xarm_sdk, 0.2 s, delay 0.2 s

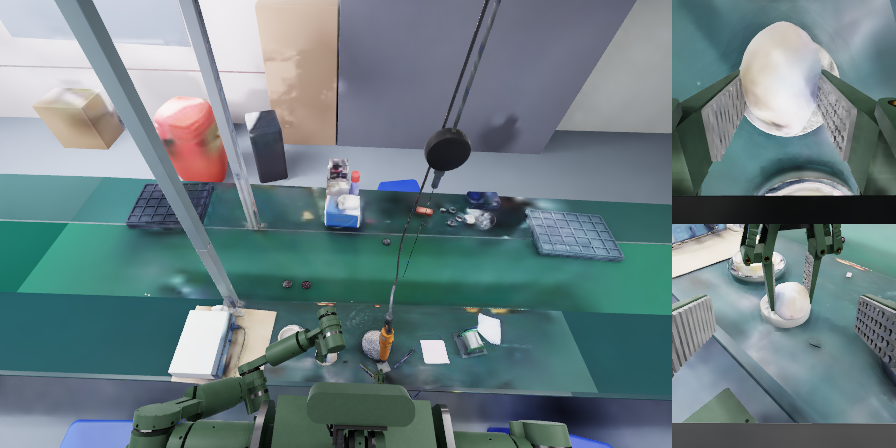R 245 -16 112, 64 64 -42, 71 -71 0, 85. L 339 68 35, -1 0 -100, -87 49 1, 45. Camera -48 38 1249, 64 1 -77, 3 -100 1
right.set_servo_cartesian([245.0, -15.5, 112.0, -179.5, -65.1, 44.5])
right.set_gripper_position(850)
left.set_servo_cartesian([338.7, 67.9, 34.9, 179.6, 0.0, -119.3])
left.set_gripper_position(450)

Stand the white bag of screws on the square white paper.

right.set_servo_cartesian([245.2, -15.3, 112.0, -179.5, -65.1, 44.6])
left.set_servo_cartesian([339.2, 68.0, 35.1, 179.7, 0.0, -119.1])
left.set_gripper_position(355)
